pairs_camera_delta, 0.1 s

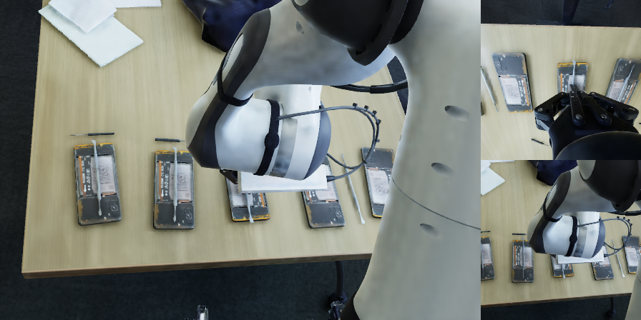R 11 48 983, -19 54 82, -97 2 -24, 5. Camera 850, 19 -54 -82

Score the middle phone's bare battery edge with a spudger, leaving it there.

position x=+0 y=-1 z=-1 grip=+13
